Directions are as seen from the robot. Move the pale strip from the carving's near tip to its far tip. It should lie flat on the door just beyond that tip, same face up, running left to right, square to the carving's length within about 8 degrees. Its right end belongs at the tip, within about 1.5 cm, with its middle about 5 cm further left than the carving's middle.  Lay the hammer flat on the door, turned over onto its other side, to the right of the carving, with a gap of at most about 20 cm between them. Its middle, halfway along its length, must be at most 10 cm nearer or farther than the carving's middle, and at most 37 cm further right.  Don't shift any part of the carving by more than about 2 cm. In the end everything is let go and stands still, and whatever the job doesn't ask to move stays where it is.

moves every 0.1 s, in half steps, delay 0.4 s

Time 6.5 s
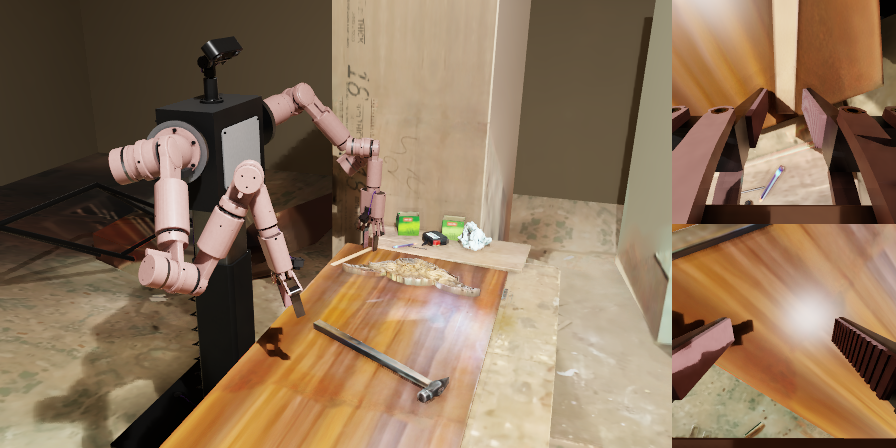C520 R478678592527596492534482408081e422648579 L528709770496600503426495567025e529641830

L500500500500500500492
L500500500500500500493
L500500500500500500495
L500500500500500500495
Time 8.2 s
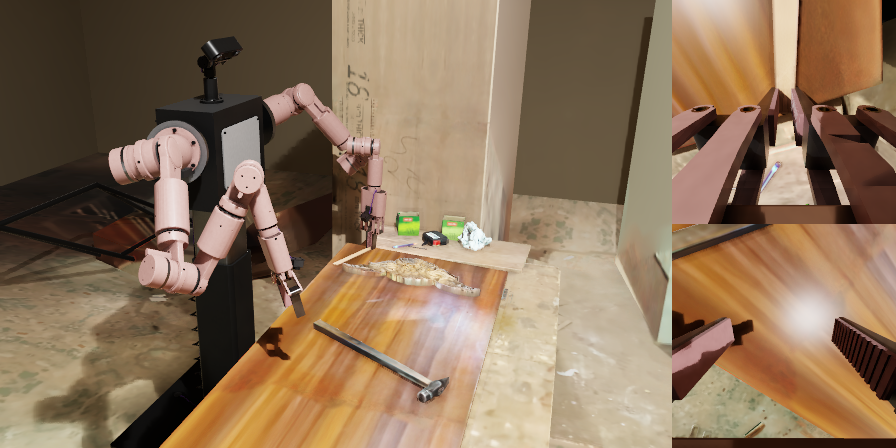C520 R478678592527596492534482408081e422648579 L529709773496600503422495562011e528641833

L503500508502494499490
L503500508500494500490
L503500508500494500490
L503500508500494500490
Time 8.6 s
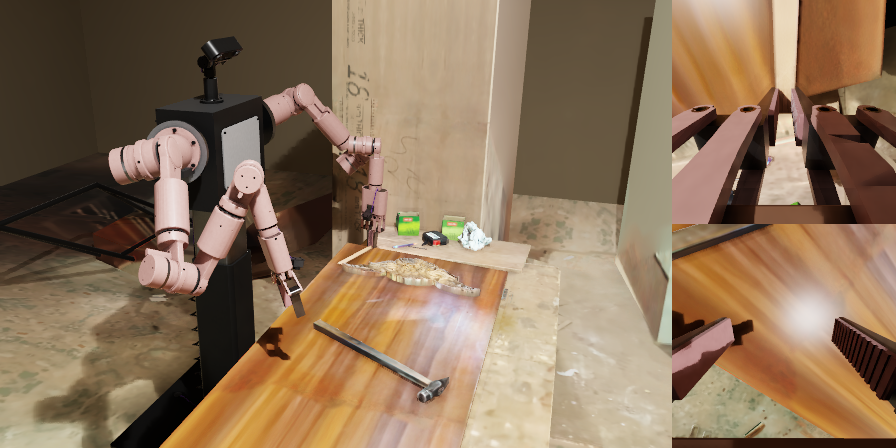C520 R478678592527596492534482408081e422648579 L530709775496600503418495557011e528641835

L503500508500494500490
L502500506
L501500504500496500490
L502500506
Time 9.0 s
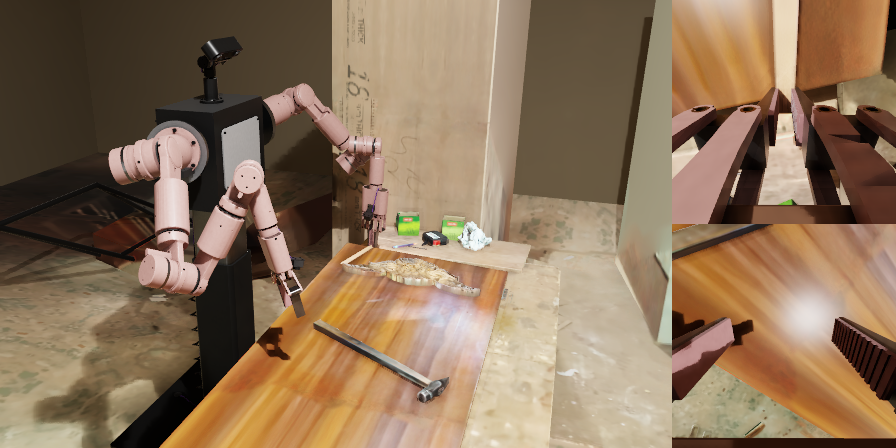C520 R478678592527596492534482408081e422648579 L531709777496600503415495553011e528641836

L502500506500496500490
L500500504
L500500504500496500490
L501500504
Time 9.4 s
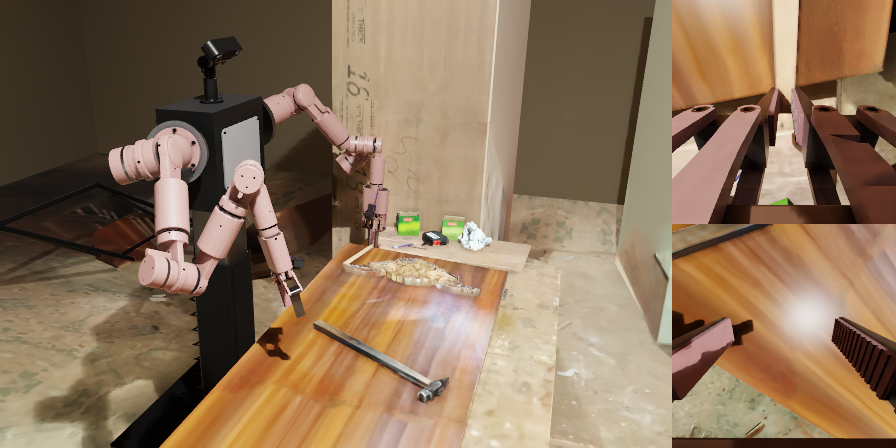C520 R478678592527596492534482408081e422648579 L531709778496600503414495550011e527641838

L501500504500496500490
L502500506
L502500506500498500490
L501500504500496500490
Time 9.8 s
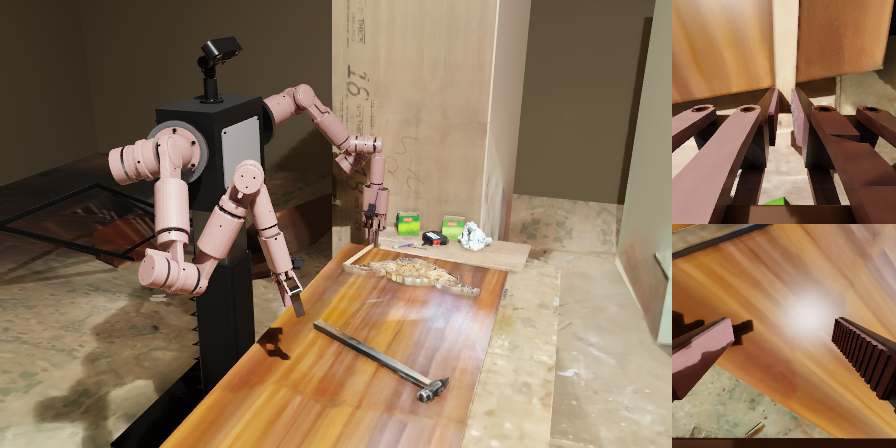C520 R478678592527596492534482408081e422648579 L531709779496600503413495548011e527641839

L501500504
hold
hold
hold
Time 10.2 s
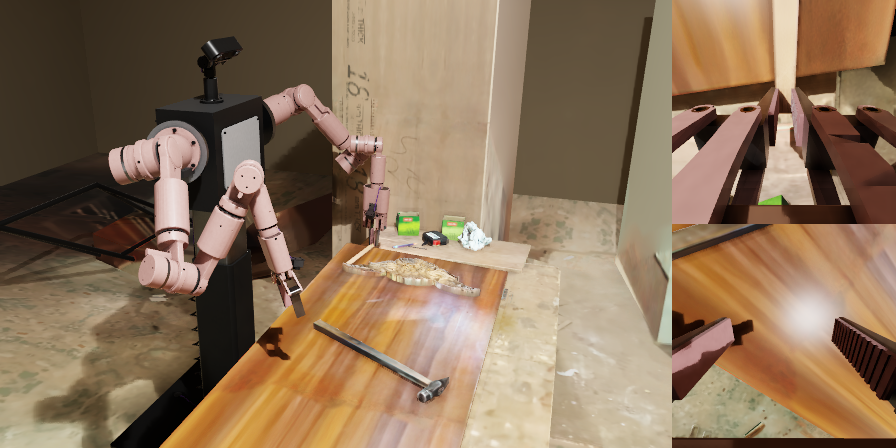C520 R478678592527596492534482408081e422648579 L532709780496600503411495546011e527641839

hold
L500500500500500500514
L500502500500500500513
L500502500500498500511
L500504500
L500506500
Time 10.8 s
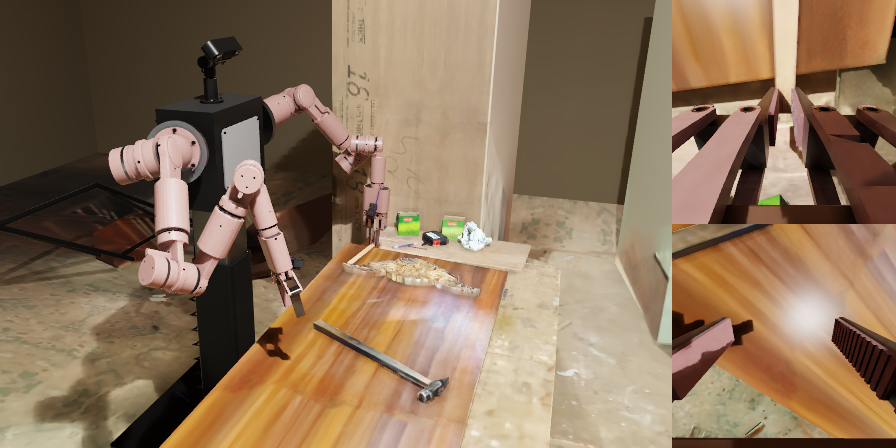C520 R478678592527596492534482408081e422648579 L532709780496600503411495546012e527641840

L500506500
L500504500
L500504500
hold
